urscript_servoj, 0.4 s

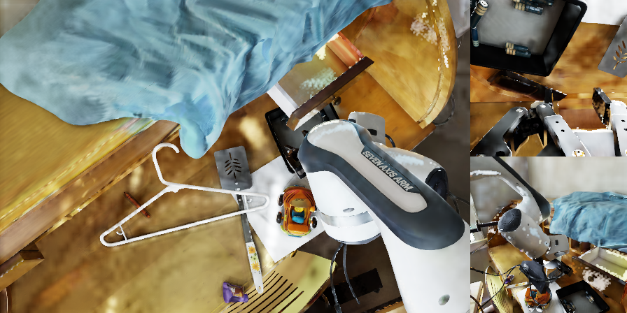R joints -3 5 4 -140 87 168 -101, 557 -24 172, 55 22 -81, -33 94 3, 41. Camera 401 183 968, 21 -8 -97, -36 -93 0
servoj([-0.0526, 0.0870, 0.0627, -2.4483, 1.5173, 2.9378, -1.7663])
rq_move(126)

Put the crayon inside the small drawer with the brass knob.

servoj([0.0398, 0.0713, 0.1347, -2.4995, 1.4090, 3.0543, -1.5215])
